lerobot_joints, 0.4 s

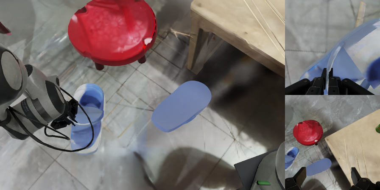R joints -4 -63 -8 -161 -1 126 -10, 348 -362 811, 47 2 -88, 0 -100 -2, 88. L joints -6 74 -4 -104 -20 169 -23, 450 220 113, -16 -11 -98, 58 -82 0, 8. Camera 5 -4 1255, 37 -5 -93, -32 -94 -8
{"right_j1.pos": -4.2, "right_j2.pos": -62.6, "right_j3.pos": -8.4, "right_j4.pos": -160.9, "right_j5.pos": -1.4, "right_j6.pos": 125.6, "right_j7.pos": -10.2, "right_grip.pos": 100, "left_j1.pos": -6.1, "left_j2.pos": 74.1, "left_j3.pos": -3.6, "left_j4.pos": -104.5, "left_j5.pos": -20.4, "left_j6.pos": 168.6, "left_j7.pos": -23.2, "left_grip.pos": 9}

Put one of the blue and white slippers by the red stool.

{"right_j1.pos": -4.2, "right_j2.pos": -62.6, "right_j3.pos": -8.4, "right_j4.pos": -160.9, "right_j5.pos": -1.4, "right_j6.pos": 125.6, "right_j7.pos": -10.2, "right_grip.pos": 100, "left_j1.pos": -6.2, "left_j2.pos": 74.6, "left_j3.pos": -4.2, "left_j4.pos": -104.3, "left_j5.pos": -21.7, "left_j6.pos": 169.2, "left_j7.pos": -25.2, "left_grip.pos": 0}
